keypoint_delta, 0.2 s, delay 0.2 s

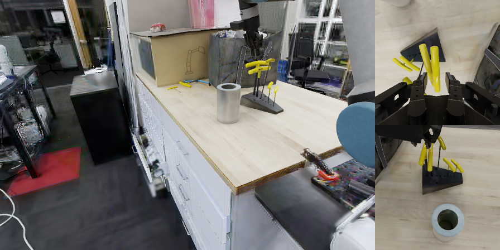R 307 182 1017, 24 97 6, -23 0 97, 34. Camera 440, -3 48 88, 100 7 0

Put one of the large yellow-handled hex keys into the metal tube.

R501510500501499506502499497
